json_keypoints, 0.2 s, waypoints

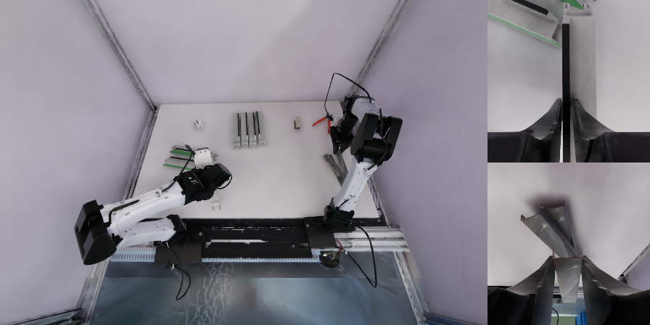R 326 -429 73, -9 1 -100, -1 -100 -1, 25. L 204 176 134, 76 14 -63, 15 -99 -4, 7. Camera -145 29 852, 49 -1 -87, -7 -100 -3
{"right": {"points": [336.9, -429.7, 192.5, 326.6, -406.0, 73.1, 326.2, -451.4, 72.8]}, "left": {"points": [112.2, 159.4, 209.9, 205.9, 162.7, 133.8, 201.9, 189.4, 134.8]}}

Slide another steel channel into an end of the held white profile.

{"right": {"points": [336.9, -429.7, 192.6, 326.6, -418.7, 73.1, 326.4, -438.7, 72.9]}, "left": {"points": [103.4, 148.5, 220.1, 194.2, 118.4, 147.0, 198.0, 138.0, 146.3]}}
